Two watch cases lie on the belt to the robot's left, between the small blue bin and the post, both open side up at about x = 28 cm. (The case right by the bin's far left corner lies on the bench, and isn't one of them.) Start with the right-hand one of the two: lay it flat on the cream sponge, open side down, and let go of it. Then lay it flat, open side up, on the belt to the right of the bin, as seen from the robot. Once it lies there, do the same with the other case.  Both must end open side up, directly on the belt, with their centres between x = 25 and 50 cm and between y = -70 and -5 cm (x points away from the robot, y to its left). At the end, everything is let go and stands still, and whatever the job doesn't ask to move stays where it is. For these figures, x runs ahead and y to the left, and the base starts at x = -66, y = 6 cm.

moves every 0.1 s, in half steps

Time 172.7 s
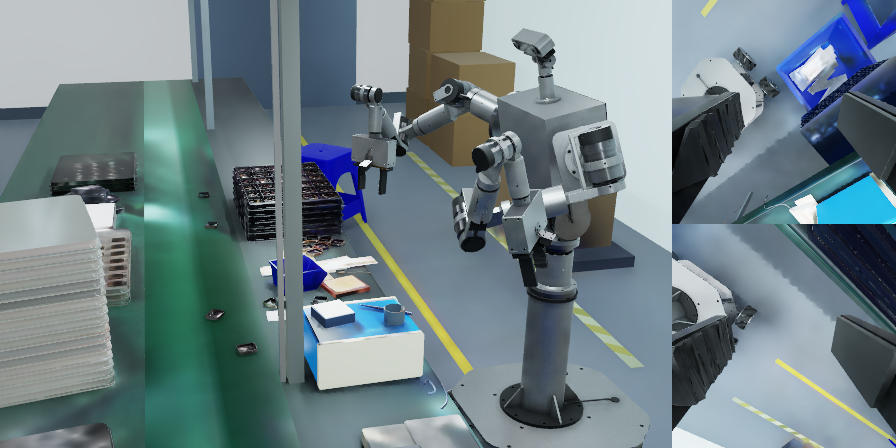C519 R533696886497600495422501562072e558671935 L615674665526596503454516412072e583662695 E500540

R501496504494490500500 L491490502491498502500
R504494507489480501500 L480482507482494504500
R509476521482464506500 L463462509462490511500e488472577
R511458528472450511500 L447446511448486517500e491472597
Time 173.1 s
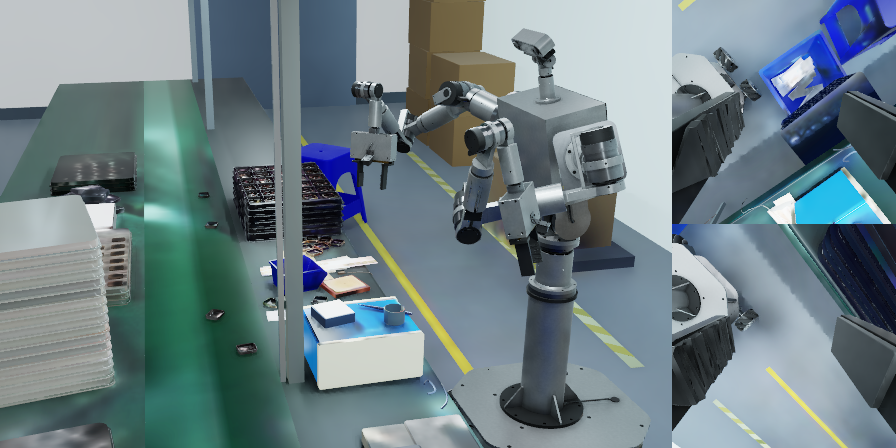C519 R533692888496598481409504542072e562669941 L610668665523596484461494408072e582660703 E500540

R511418542473448522500 L436430516438492529500
R512386549476448529500 L439418513431496535500
R502368533487460532500 L435422495430516531500
R494360517500472533500 L433432478433534520500
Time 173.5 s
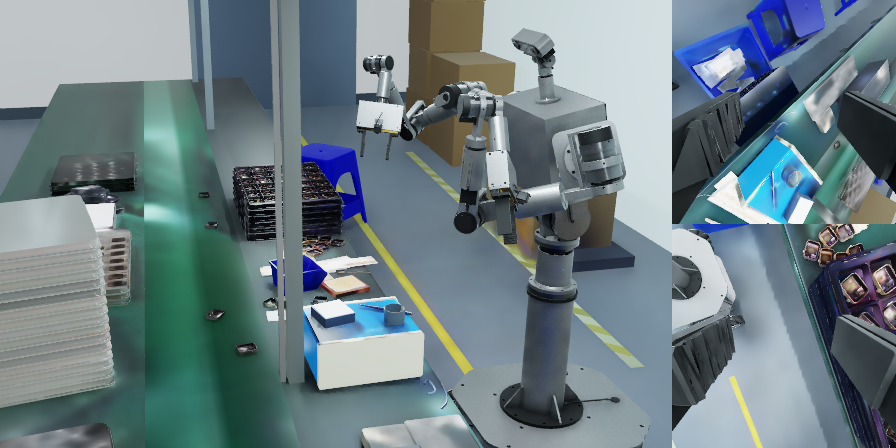C519 R535667896485593465401487508072e565658951 L596651665500578437465441427072e586662715 E500540

R470384472509488531500 L418454473438550501500e544570472
R450412436514504526500 L402472471442560485500e554584442
R441452417511510521500 L392494477444562475500
R437482409505514520500 L380514494450566471500
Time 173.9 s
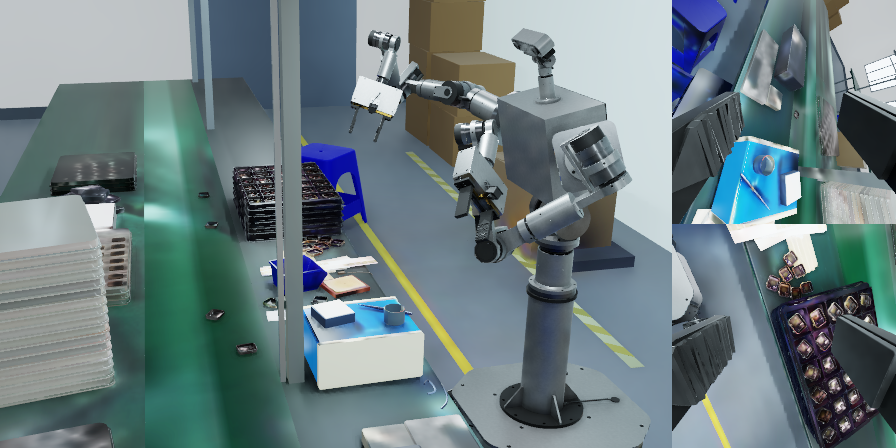C519 R523651879466589469406467509072e558625956 L573645659471545415436425482072e599679708 E500540

R436504405499514520500 L377536514455568468500e592582439
R434514411495514519500 L377548528456566470500e590566416
R436524395489508518500 L386554543455566474500
R439528385483502518500 L393562555457568474500
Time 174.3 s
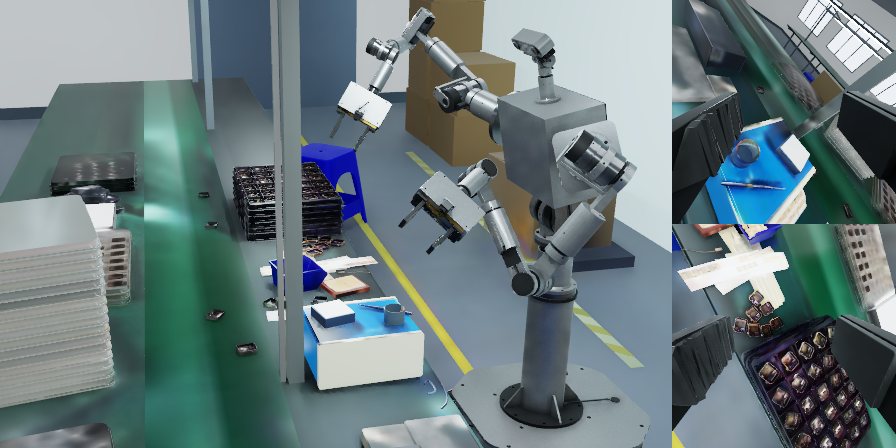C519 R508651855449578463414454521072e563583951 L546653667436526427429444542072e619692693 E500540

R445528378477494519500 L406564569458568479500
R449526371472488520500 L418562576456566485500
R459524372469480517500 L433558582455566484500
R469522372467472516500 L443554584453568484500
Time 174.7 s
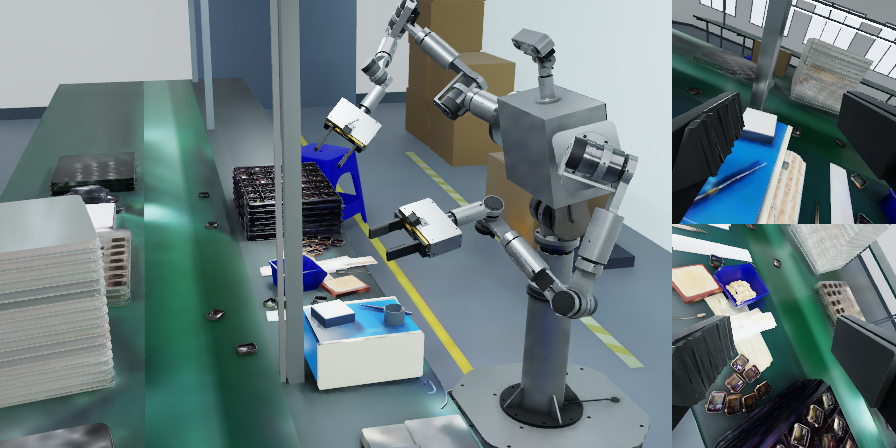C519 R498653826445558439419446522072e551576934 L528665685408515463460474588072e636693671 E500540

R479516389469468515500 L452552583452566477500
R490514404472466513500 L460552576451562473500
R495510424476466514500 L463544569452558469500
R500510438479466515500 L468540560449554466500e434426429
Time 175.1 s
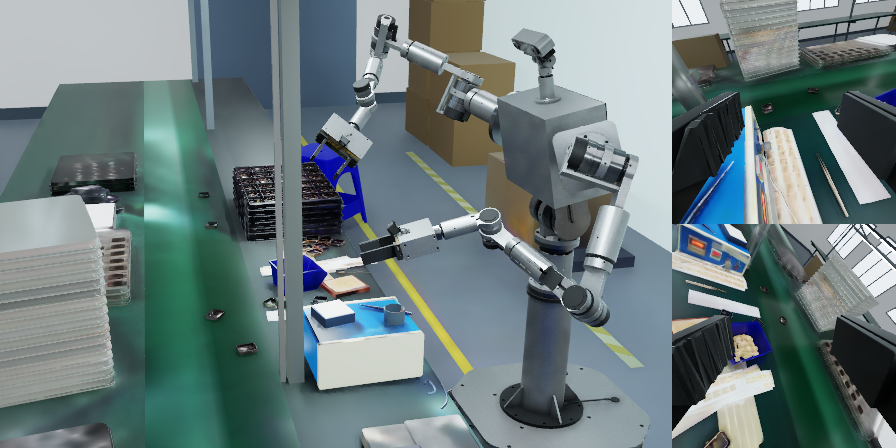C519 R497654804461536416421439511072e539592929 L520677701405531499504515599072e633680651 E500540

R503506451481468516500 L477526548450552464500e419414439
R504506462483468518500 L486520538450550462500
R506506469484466523500 L495510528448548462500
R507510473485464525500 L503504519449544460500
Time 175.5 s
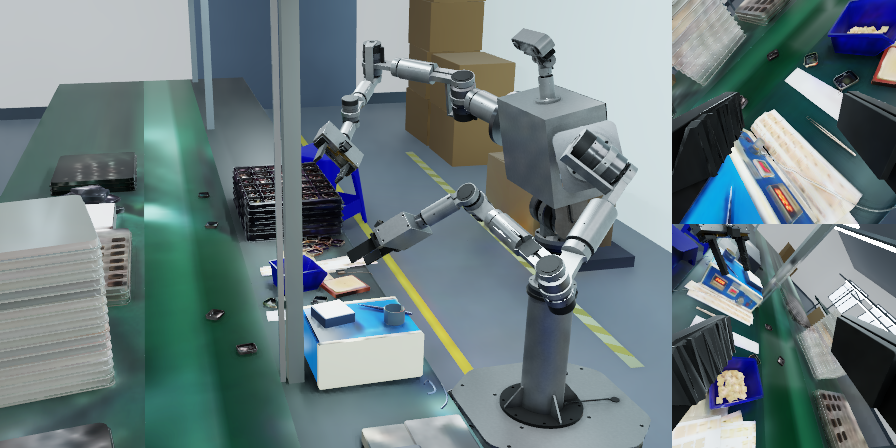C519 R500652794482518403432427499072e533613930 L519683709423562515549542576072e614660642 E500540

R512512476483456535500 L520500520450544456500
R517508475481452542500 L532498521451544452500e400428548
R516508477472452551500 L549500525459542444500e403442570
R518500478462450558500 L566506534465538437500
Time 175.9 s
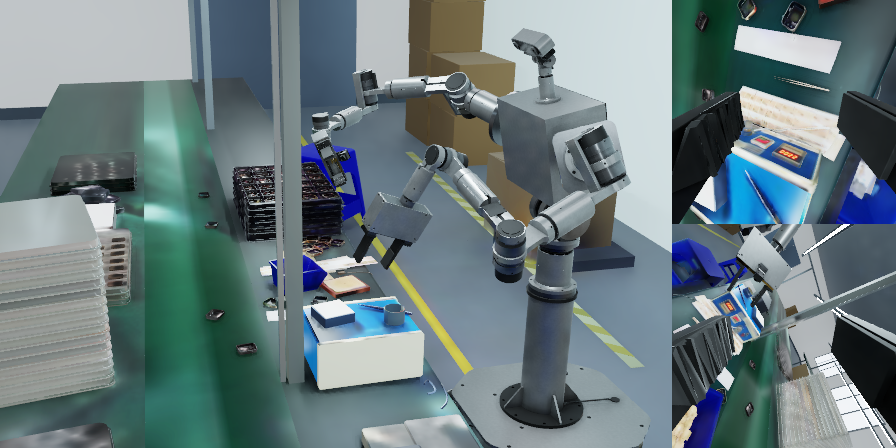C519 R505652789518499402466406495072e530635921 L528686712460591507585535540072e594645651 E500540

R515500483458464549500 L570504533474526440500
R514496485455474538500 L569504535482516444500
R513498491465484522500 L551504528490508460500
R506498491477494508500 L531498523496502476500
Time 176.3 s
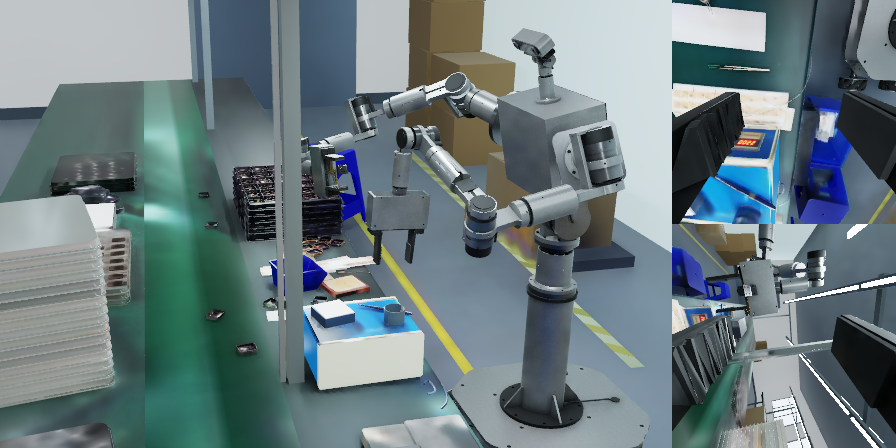C519 R508653787538480410490402518072e530650904 L541688717495600498596506528072e583638665 E500540

R503498497489498503500 L516498510499500487500e490506524
L503496505e497510512
L501498504
L501498502
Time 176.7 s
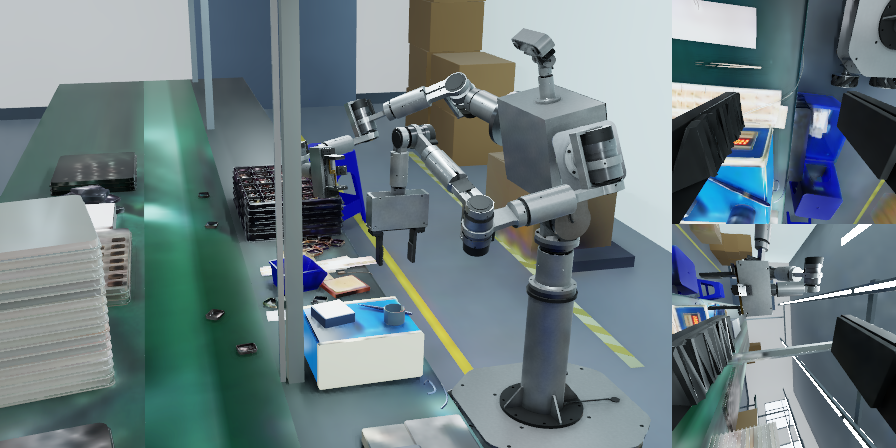C519 R508652786538477410491403521072e530652901 L542688718498600498596502528072e582638667 E500540

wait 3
Le499474489
Le500466485
L499498496
hold
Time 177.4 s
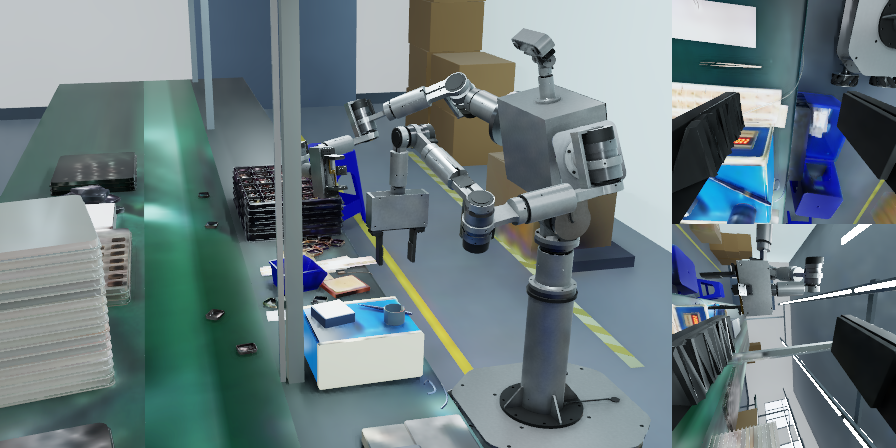C519 R508652786538477410491403521072e530652901 L542688717498600497596502527072e582636666 E500540

hold
hold
Re508520500
hold
hold
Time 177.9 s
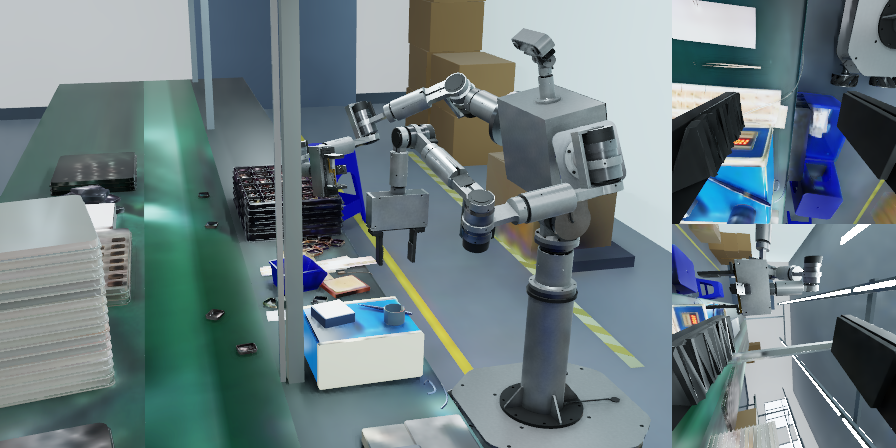C519 R508652786538477410491403521072e531654901 L542688718499600498596502527072e582635666 E500540

hold
hold
hold
hold
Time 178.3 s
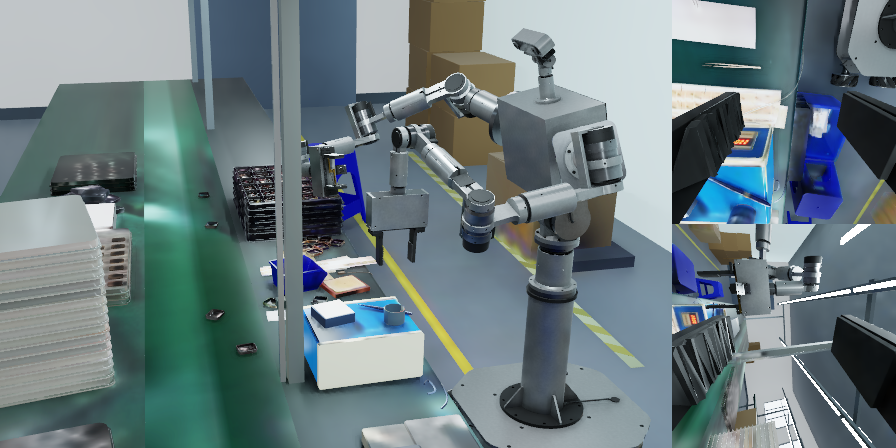C519 R508652786538477410491403521072e531654901 L542688718499600498596502527072e582635666 E500540

hold
hold
hold
B505499499
B510497498
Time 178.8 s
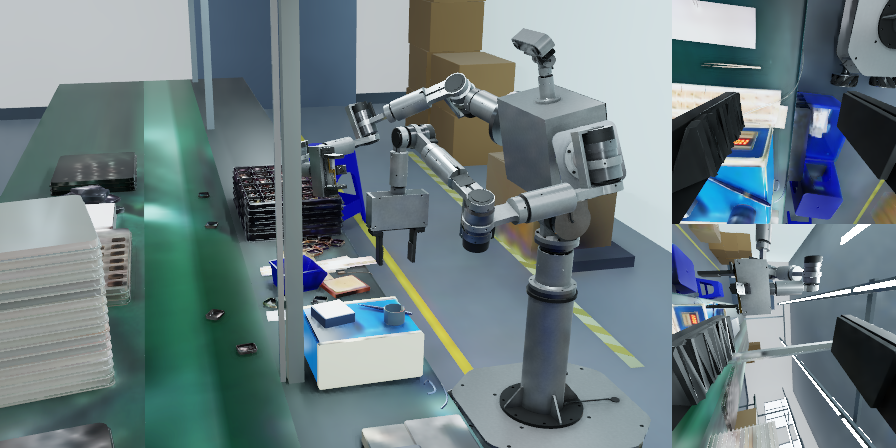C519 R508652786538477410491403521072e530654901 L542688718499600498596502527072e581635666 E500540

B514496498
B517495499
B518495498
B518495499
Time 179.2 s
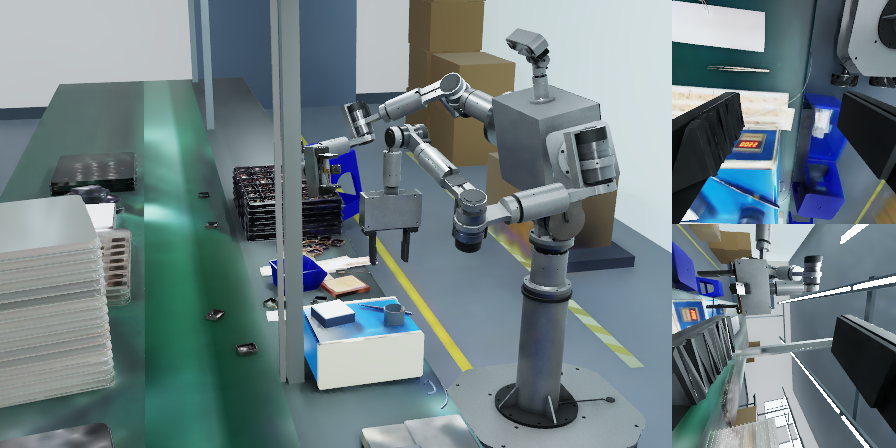C519 R503652787538477410491403521072e526654901 L537688718499600498596502527072e577635666 E500540

B518495499
B518495499
B518494498
B518494498
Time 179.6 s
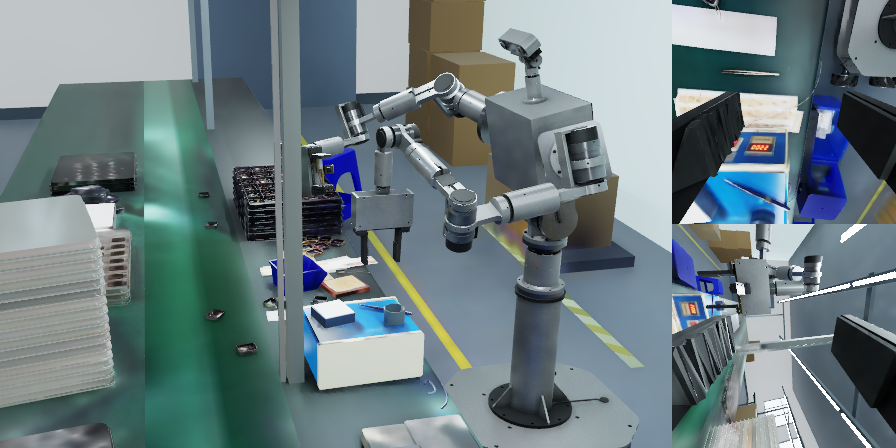C519 R499652787537477410491403521072e522654902 L532688718499600498596502527072e572635666 E500540

B518494498
B518495498
B518495499
B518495499
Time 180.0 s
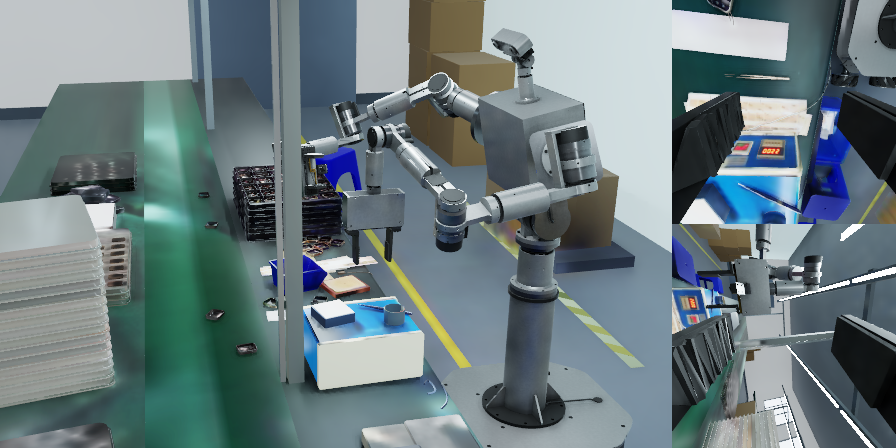C519 R494652788537477410491403521072e517654902 L527688719499600498596502527072e567635667 E500540

B518495498
B518495498
B518494498
B518494498
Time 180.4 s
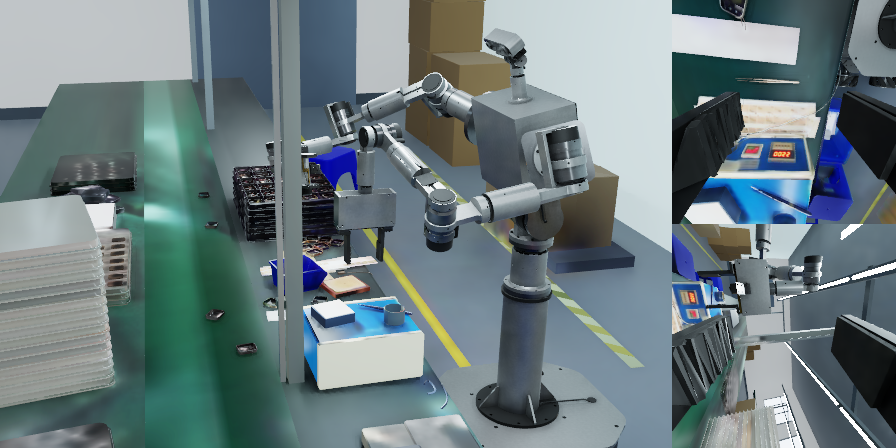C519 R489652788537477410491403521072e513654903 L522688719498600498596502526072e561635667 E500540

B519494499
B519495499
B519495499
B518495499
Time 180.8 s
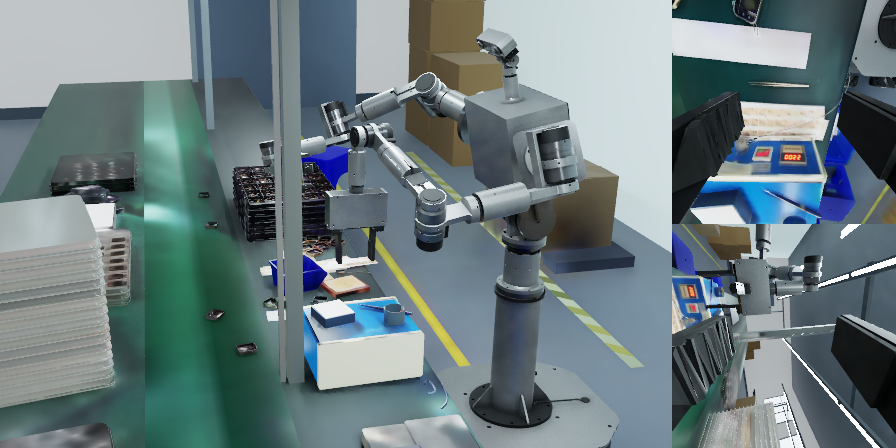C519 R484652789537477410491403521072e508654903 L517688720498600498597502526072e556635667 E500540

B518495498
B518495498
B518494498
B518494499
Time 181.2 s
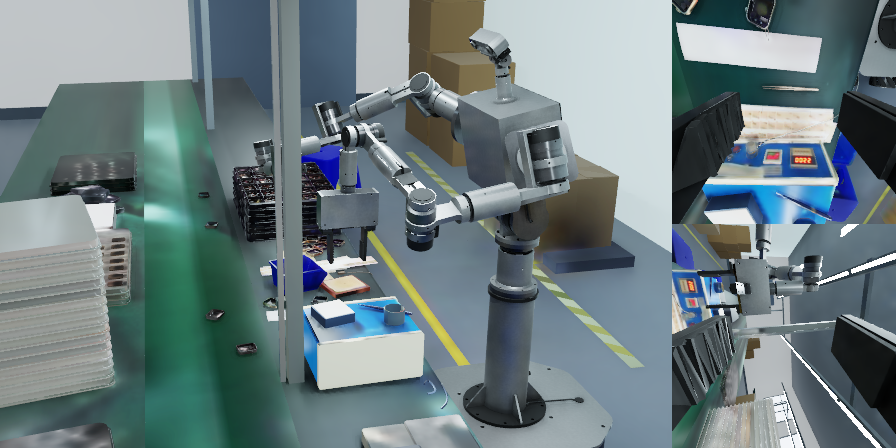C519 R479652789536477410491403521072e504654904 L512688720498600498597502526072e551635668 E500540

B518494499
B518495498
B518495498
B518495499
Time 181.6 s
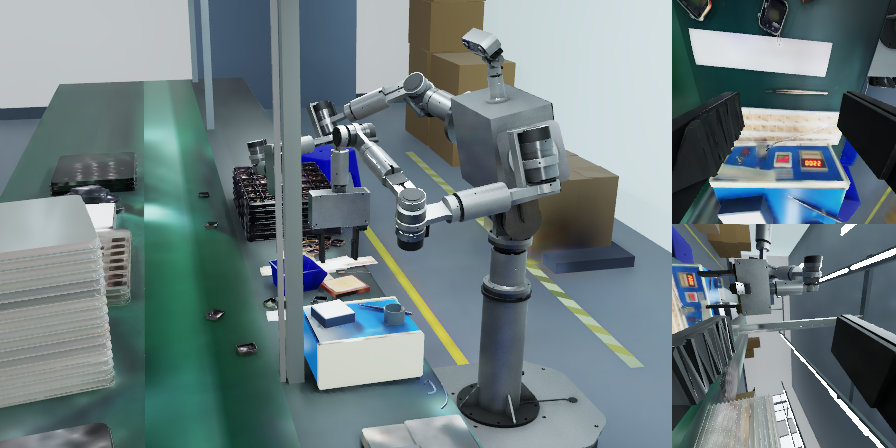C519 R474652790536477410491403521072e499654904 L507688721498600498597502525072e546635668 E500540

B518495499
B518495499
B518495498
B518494498
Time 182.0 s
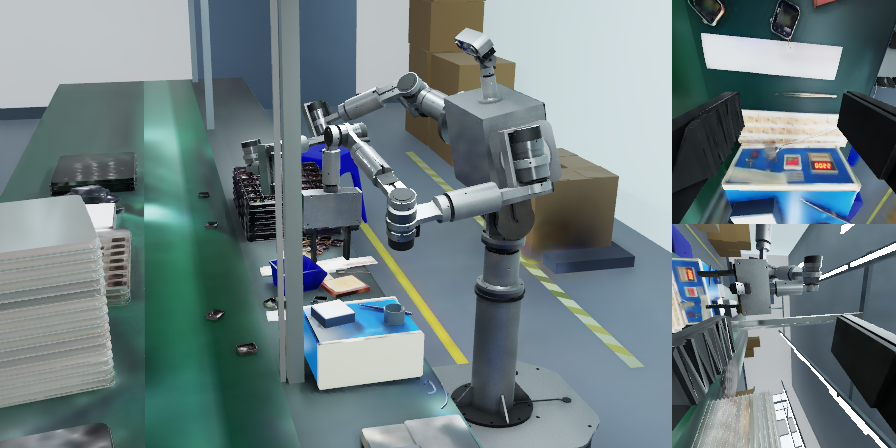C519 R469652790536477410492403521072e494654905 L502688721498600498597502525072e540635668 E500540

B518494498
B518494499
B518495499
B518495498
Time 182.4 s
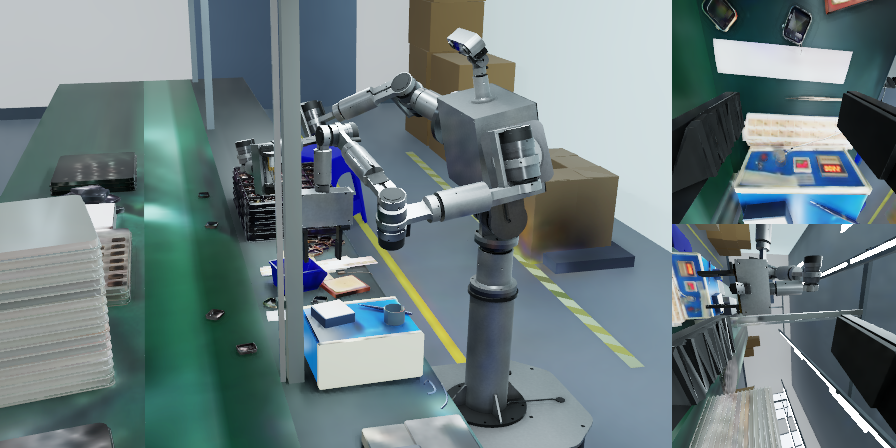C519 R464652791536477409492403521072e490654905 L496688722498600498597502525072e535635669 E500540

B518495498
B518495499
B518494499
B518494499
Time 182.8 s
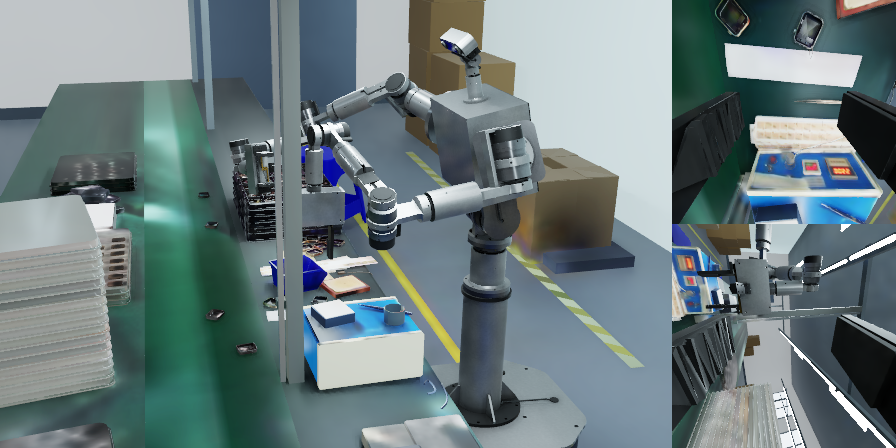C519 R459652792535477409492403522072e485654906 L491688722498600498597502525072e530635669 E500540

B519494498
B519495498
B519495498
B518495498
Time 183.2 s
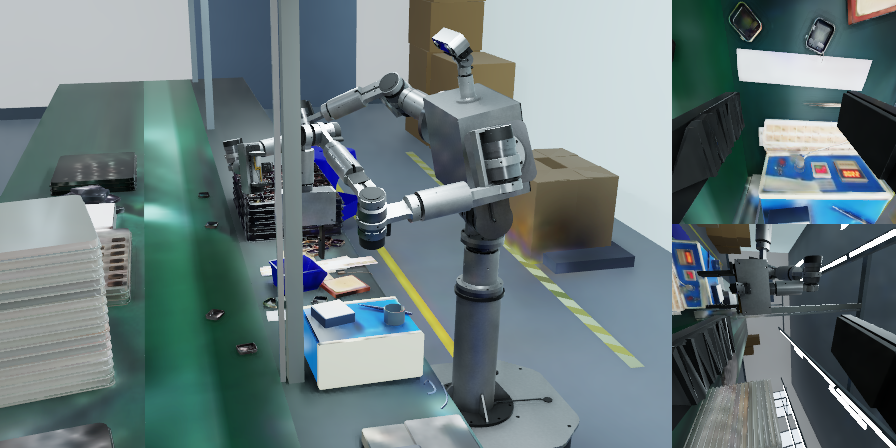C519 R454652792535477409492403522072e481654907 L486688723498600498597502524072e525635670 E500540

B518495499
B518495499
B518495499
B518494498
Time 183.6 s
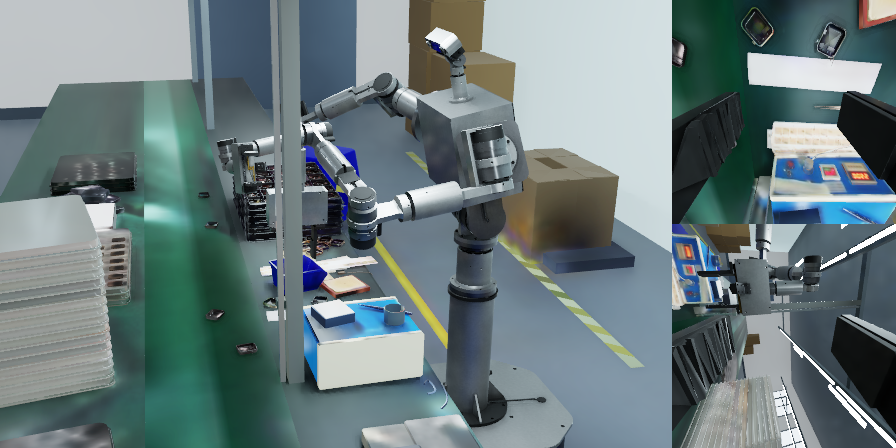C519 R450652793535477409492403522072e476654907 L481688723498600498597502524072e519635670 E500540

B518494498
B518494498
B518495498
B518495499
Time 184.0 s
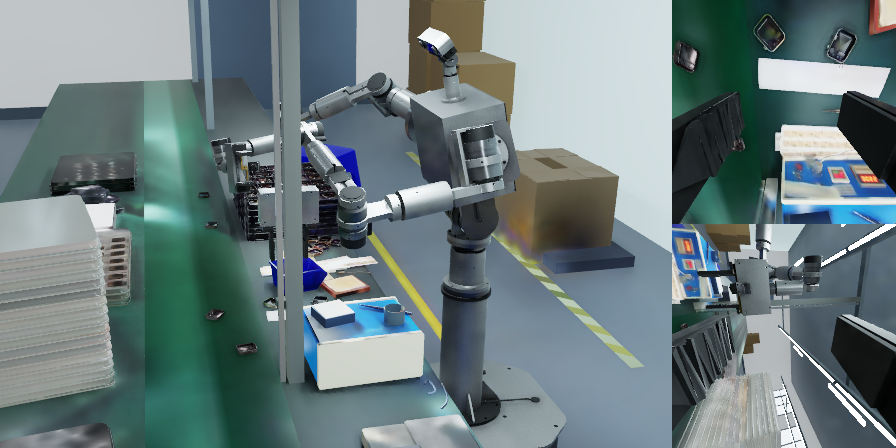C519 R445652794534477409492403522072e472654908 L476688724498600498597502524072e514635671 E500540

B518495499
B518495499
B518495498
B518495498
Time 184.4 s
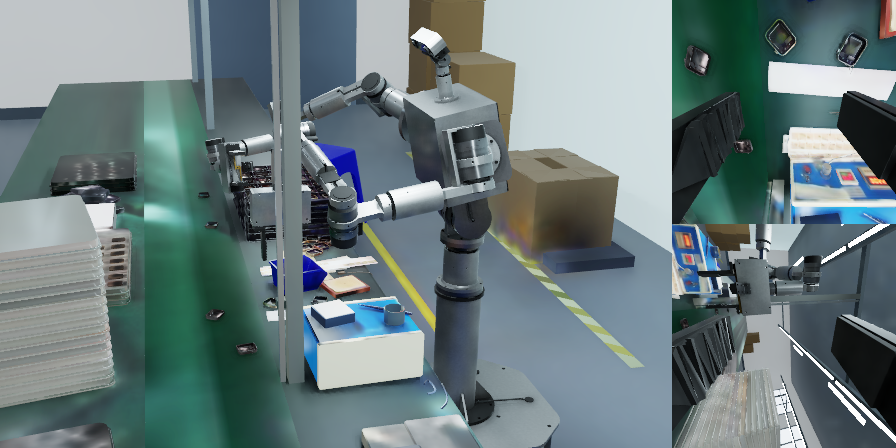C519 R440652794534477409492403522072e468654908 L472688724498600498597502524072e510635671 E500540

B518494499
B518494499
B518494499
B514496499
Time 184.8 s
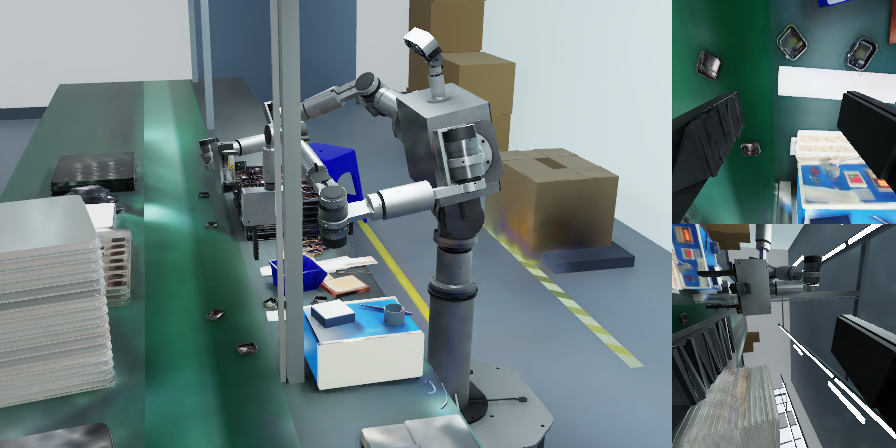C519 R435652795534477409492403522072e463654909 L466688725498600498597502523072e504635672 E500540

B509497499
hold
hold
hold
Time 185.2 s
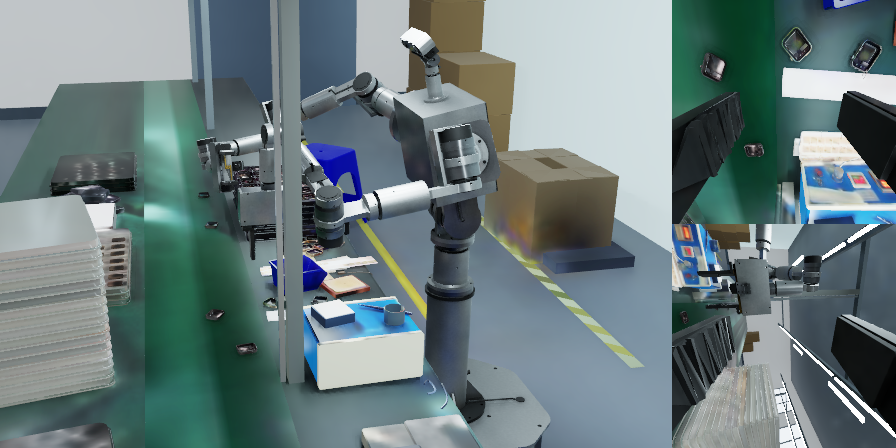C519 R434652795534477409492403522072e461654909 L464688725498600498597502523072e502635672 E500541

E500577
E500577
E500534
hold
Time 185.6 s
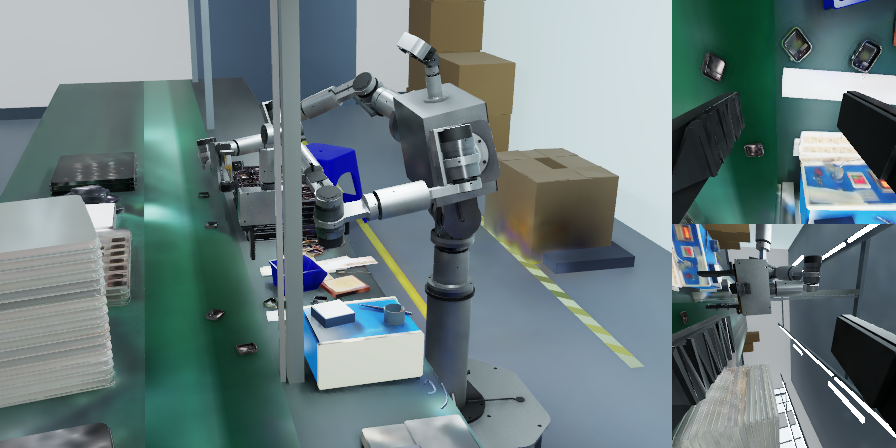C519 R434652795534477409492403522072e461654909 L464688725498600498597502523072e502635672 E500555

hold
hold
L486508499500502500491
L470516498500506500491
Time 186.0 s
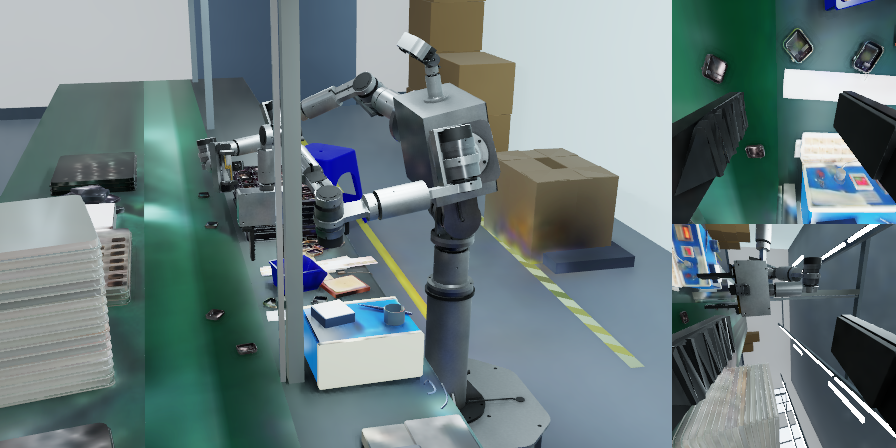C519 R434652795534477409492403522072e461654909 L464688725499600498597502523066e502635672 E500555

L434536492500524500500
L404550490500542498500
L392560487500548498500
L386564488500550498500
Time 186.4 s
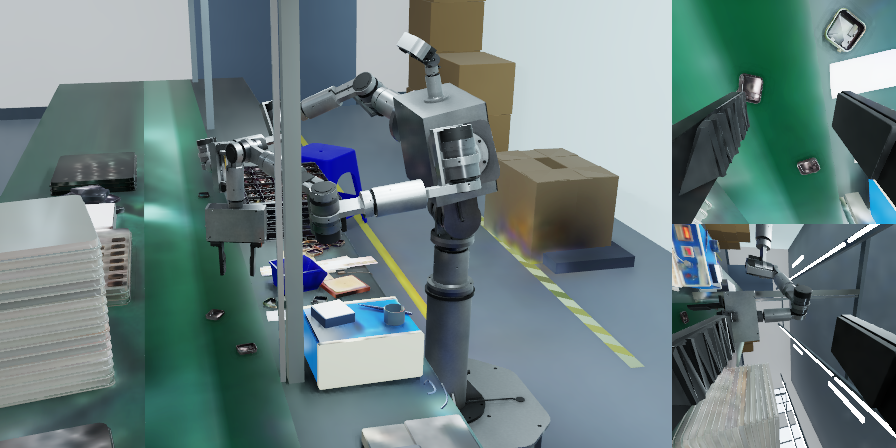C519 R434652795534477409492403522072e461654909 L442700723499600499599501489064e499635682 E500555

L414576492500538498500
L441582498500528500500
L474568498500516500500
L494546499
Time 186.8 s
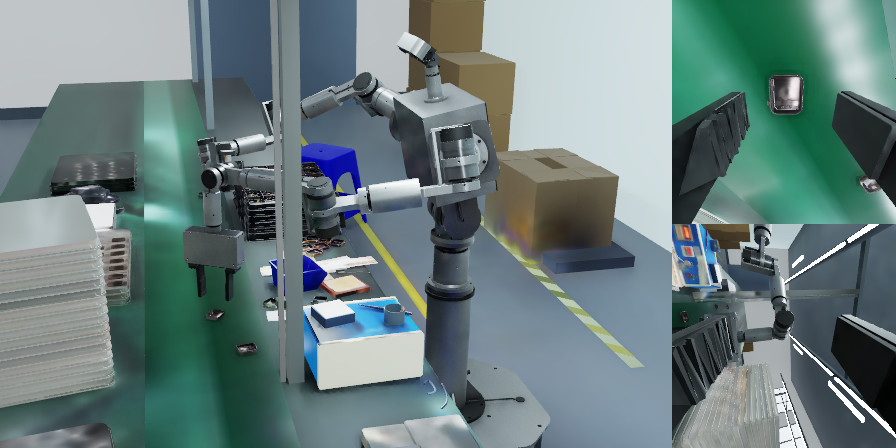C519 R433652796534477409492403522072e461654909 L431715722498600500596501472064e497637697 E500555

L500524500
L500506500
hold
hold
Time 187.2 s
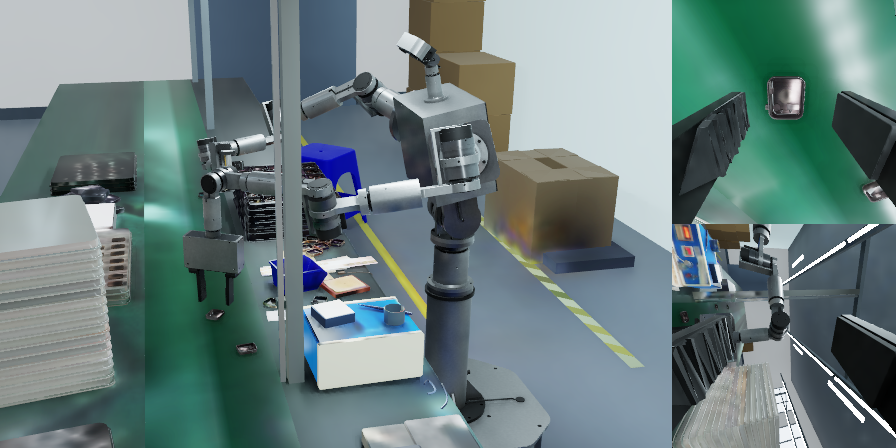C519 R433652796534477409492403522072e461654910 L431717722499600500596501472064e497639698 E500555

hold
hold
L498512500500500500489
L497522497500500500489
L497536497
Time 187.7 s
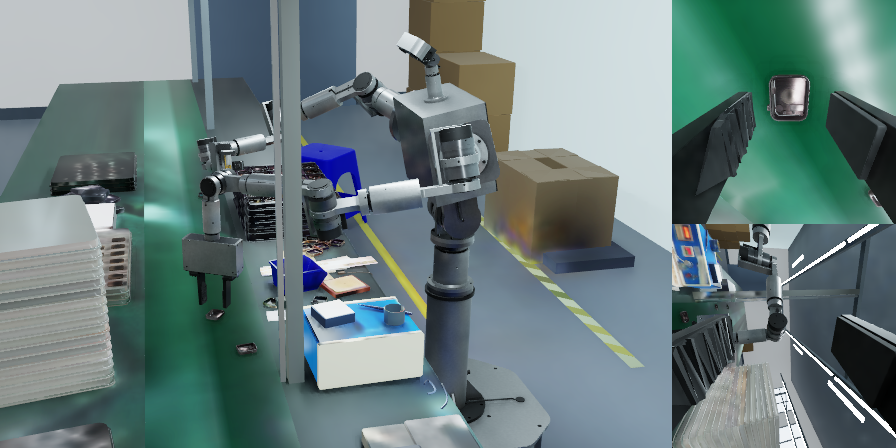C519 R433652796534477409492403522072e461654910 L430720722498600500596502472054e497640699 E500555

L497550497500500502500
L500540500e505520507
L502526500
L500512500500500500473
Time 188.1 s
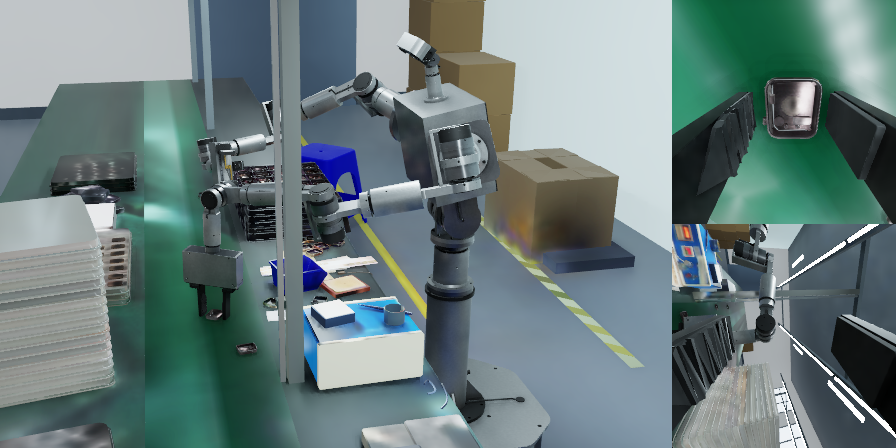C519 R433652796534477409492403522072e461654910 L429727721498600499596502472045e498643702 E500555

L502504500500500500473
L502500500500500500491
L500500500500500500491
L500500500500498500491
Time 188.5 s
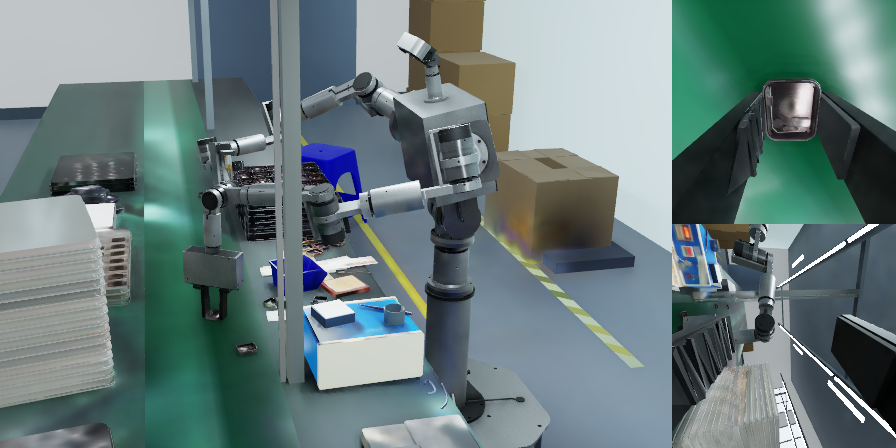C519 R433652796534477409492403522072e461654910 L429727721497600499596502471036e498643702 E500555

hold
R500500500500500500491 L500486500
R500500500500500500491 L500472500
L500438508504498501490
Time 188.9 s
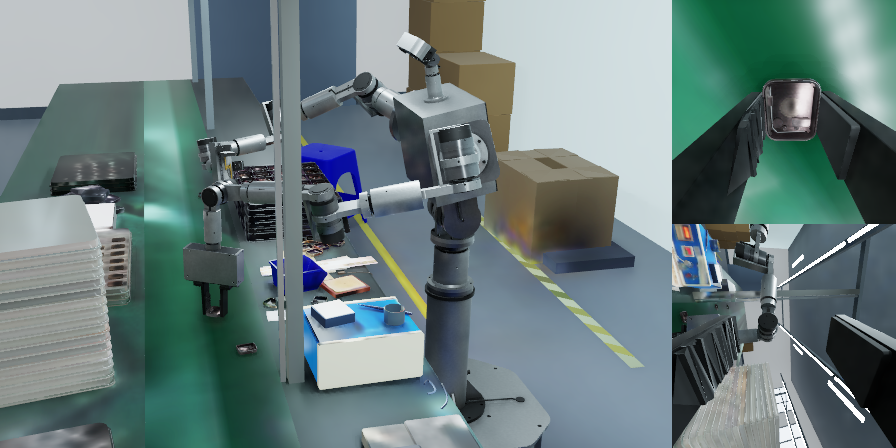C519 R433652796534477409492403522064e461654910 L430723722498600499596502472036e498641699 E500555

L500408518510498500490
L500392547533488501490
L502388576553478503490
L504392587561476503490
